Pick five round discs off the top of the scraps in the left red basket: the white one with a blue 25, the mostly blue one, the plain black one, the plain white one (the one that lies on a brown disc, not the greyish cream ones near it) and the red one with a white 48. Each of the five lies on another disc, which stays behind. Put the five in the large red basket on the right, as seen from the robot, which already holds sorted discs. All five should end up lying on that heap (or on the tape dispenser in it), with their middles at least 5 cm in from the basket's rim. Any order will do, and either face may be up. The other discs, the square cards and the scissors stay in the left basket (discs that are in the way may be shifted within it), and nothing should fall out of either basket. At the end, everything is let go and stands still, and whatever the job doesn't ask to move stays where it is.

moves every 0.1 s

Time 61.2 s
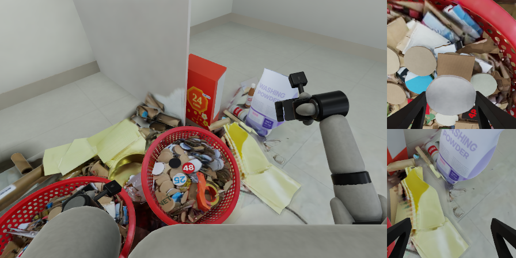C546 R587611383513565575598478502089e582599271 L421668311497600507575507434052e435598224

L536464542506507503500
L535463543506507503500
L528469538506507503500
L524475532505506503500
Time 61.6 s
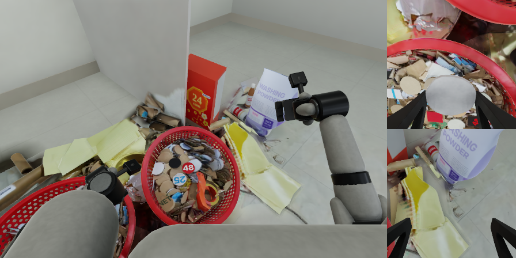C546 R587611383513565575598478502089e582599271 L434656325495599514568514428052e430596235

L520480527504504503500
L524484528503505502500
L523486532504505502500
L523490530503505502500
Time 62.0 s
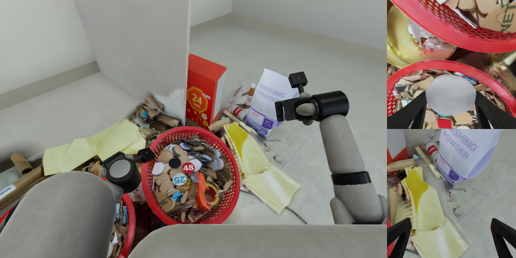C546 R587611383513565575598478502089e582599271 L443651334494598517563517425052e428594245

L524494530503504502500
L527496532503504501500
L527497532503504501500
L527498532504504501500
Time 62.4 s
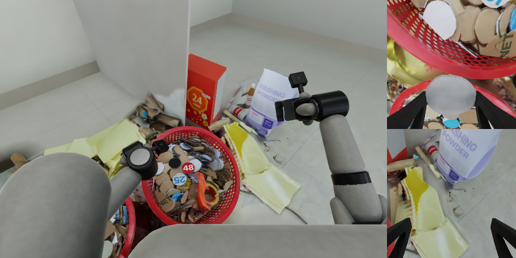C546 R587611383513565575598478502089e582599271 L454651345493598519559519421052e432595257

L528500532503504501500
L528501532503505502500e519502529
L528502533503505502500
L528504533503505502500
